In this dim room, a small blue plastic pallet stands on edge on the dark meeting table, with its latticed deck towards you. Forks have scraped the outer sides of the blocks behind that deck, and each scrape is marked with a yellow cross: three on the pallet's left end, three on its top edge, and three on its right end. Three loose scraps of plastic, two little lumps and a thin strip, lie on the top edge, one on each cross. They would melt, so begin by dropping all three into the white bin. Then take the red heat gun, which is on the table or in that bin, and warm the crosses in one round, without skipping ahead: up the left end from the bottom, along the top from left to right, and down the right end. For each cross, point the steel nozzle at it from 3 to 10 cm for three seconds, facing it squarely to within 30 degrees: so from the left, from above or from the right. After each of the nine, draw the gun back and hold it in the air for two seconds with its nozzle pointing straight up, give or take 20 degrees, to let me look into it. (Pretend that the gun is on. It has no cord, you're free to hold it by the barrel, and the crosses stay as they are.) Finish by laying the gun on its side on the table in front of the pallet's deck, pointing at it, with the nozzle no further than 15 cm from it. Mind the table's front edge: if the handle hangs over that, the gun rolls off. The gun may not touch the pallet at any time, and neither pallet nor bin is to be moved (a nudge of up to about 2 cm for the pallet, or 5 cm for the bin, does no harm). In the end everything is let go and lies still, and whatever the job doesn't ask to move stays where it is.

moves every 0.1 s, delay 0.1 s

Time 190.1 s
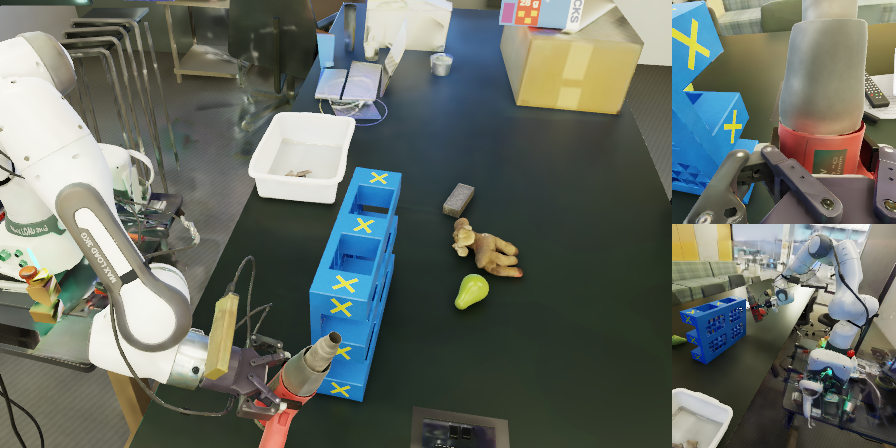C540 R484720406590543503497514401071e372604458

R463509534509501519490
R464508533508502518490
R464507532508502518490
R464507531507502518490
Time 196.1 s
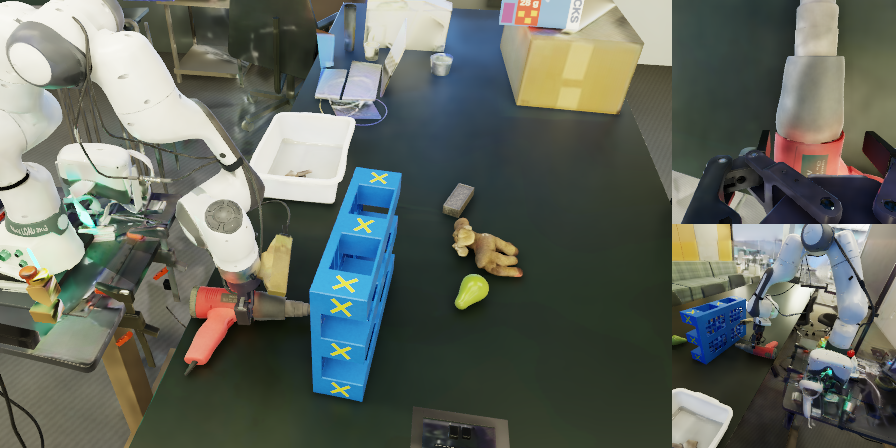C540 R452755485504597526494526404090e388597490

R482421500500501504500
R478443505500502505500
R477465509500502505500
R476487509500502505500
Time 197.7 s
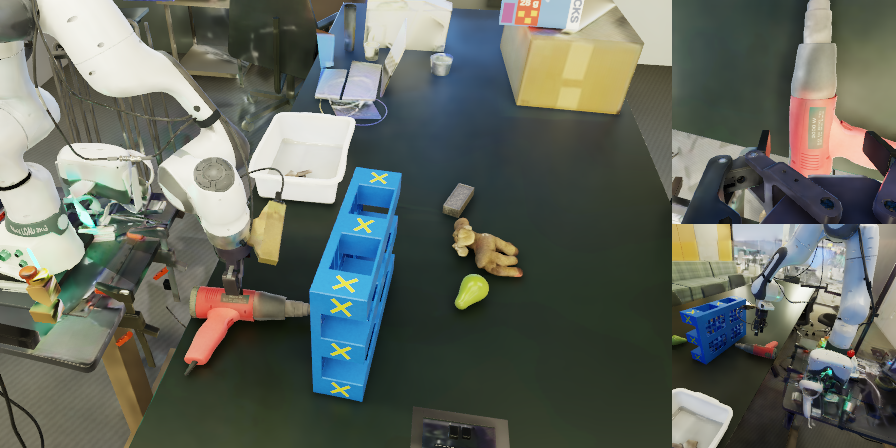C540 R448733485501597526492526404090e372584497

hold
hold
hold
hold
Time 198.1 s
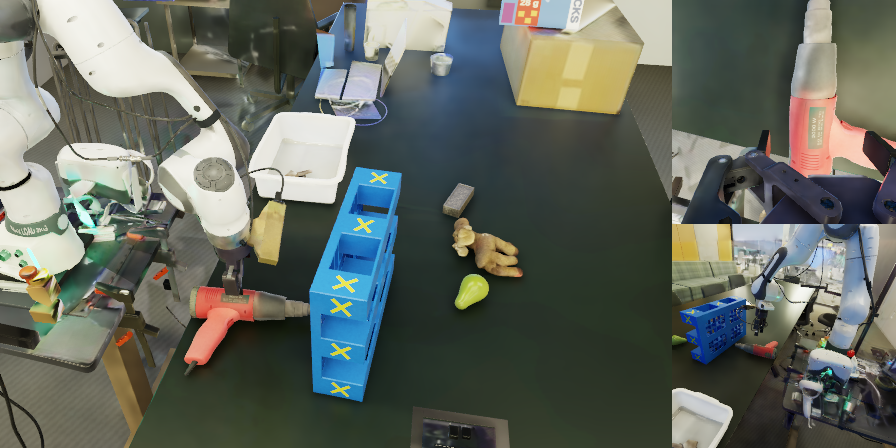C540 R448733485501597526492526404090e372584497

hold
hold
hold
hold
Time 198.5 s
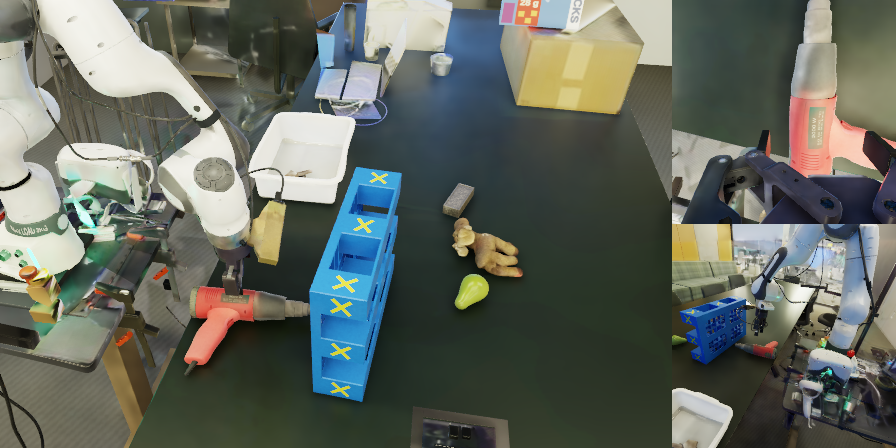C540 R448733485501597526492526404090e372584497

hold
hold
hold
hold
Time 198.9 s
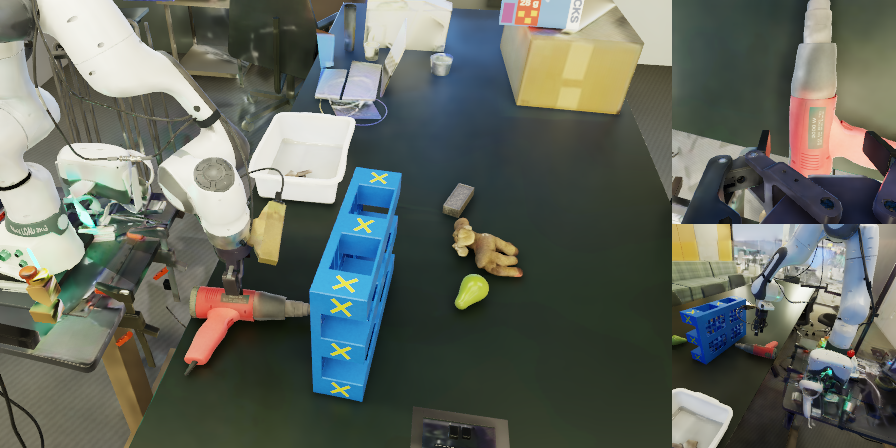C540 R448733485501597526492526404090e372584497

done
